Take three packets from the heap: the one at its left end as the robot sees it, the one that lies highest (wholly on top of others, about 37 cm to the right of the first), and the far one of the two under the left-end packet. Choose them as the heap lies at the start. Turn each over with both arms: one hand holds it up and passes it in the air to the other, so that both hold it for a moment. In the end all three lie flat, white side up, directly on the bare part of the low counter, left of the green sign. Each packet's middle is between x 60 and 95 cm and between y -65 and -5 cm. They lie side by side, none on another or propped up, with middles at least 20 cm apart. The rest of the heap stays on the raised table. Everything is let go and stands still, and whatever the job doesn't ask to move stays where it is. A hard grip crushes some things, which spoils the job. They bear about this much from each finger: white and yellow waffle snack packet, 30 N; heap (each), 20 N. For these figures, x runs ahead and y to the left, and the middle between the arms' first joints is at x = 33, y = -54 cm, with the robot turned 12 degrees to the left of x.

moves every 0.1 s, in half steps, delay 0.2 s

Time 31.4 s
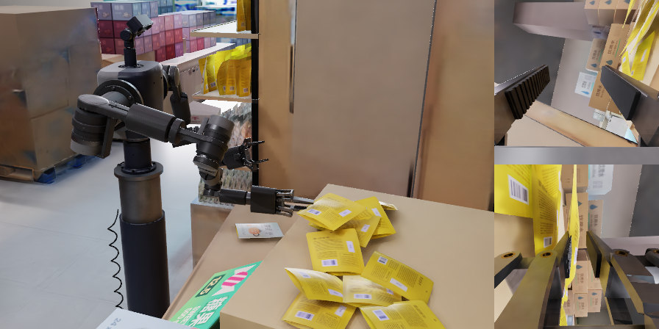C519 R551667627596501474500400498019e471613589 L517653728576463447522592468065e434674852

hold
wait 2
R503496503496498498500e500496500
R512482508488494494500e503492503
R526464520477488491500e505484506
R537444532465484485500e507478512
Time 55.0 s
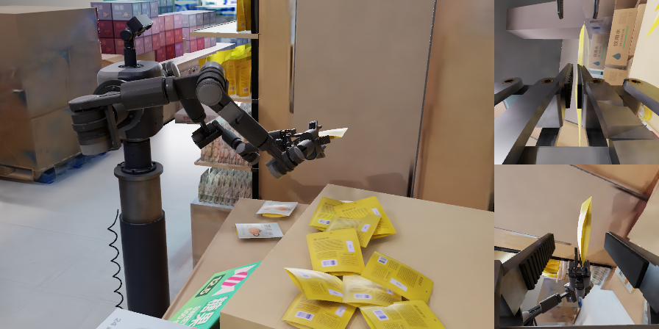C519 R565628690535512593524595479063e473567602 L558635720575465444526594477005e460664842

hold
R500502510500502500494
R501504523499502498494
R498504530500500500495
R501504530
R501506530
R500506531499498498500
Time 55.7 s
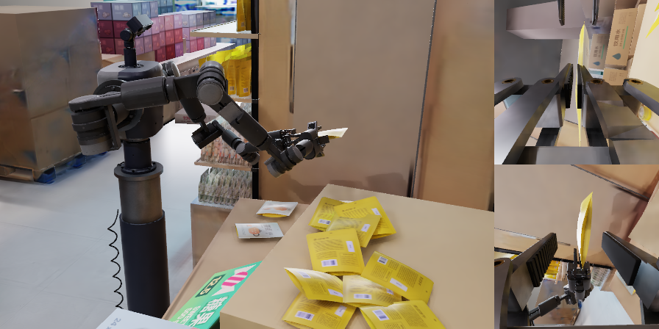C519 R565629694536512593524595479058e473568603 L558635721575465444526594477005e460664842

R500506531e503510500
R500506528e502510496
R501500517
R504502515
R507504518
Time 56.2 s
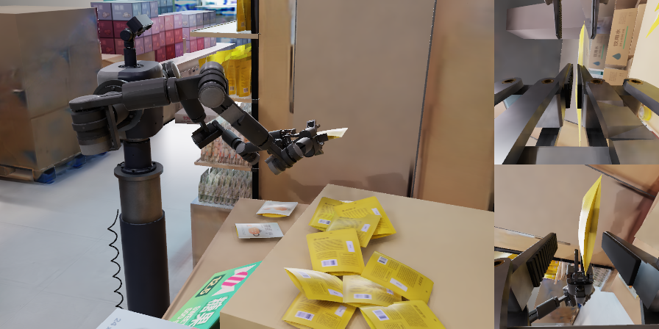C519 R565630702535512593524595479058e474570606 L558635721575465444526594477005e460664842

R504504520
R504502517
R505502516e502512496
R504502515e502512493
R504500512
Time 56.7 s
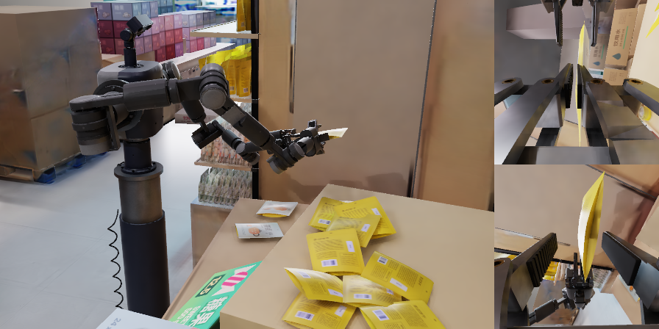C519 R567630705535512593525594478058e474572608 L558635721575465444526594477005e460664842

R505500509
R503502510
R503502510
R502502509
R502502509e501510489
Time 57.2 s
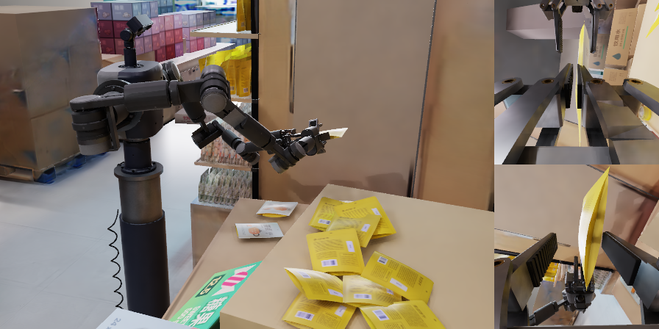C519 R568631708535512593525595479058e475574608 L558635721575465444526594477005e460664842

R502502506e500510487
R504498502500502500468
R503500503500502500468
R502500506500500500477
R502500506
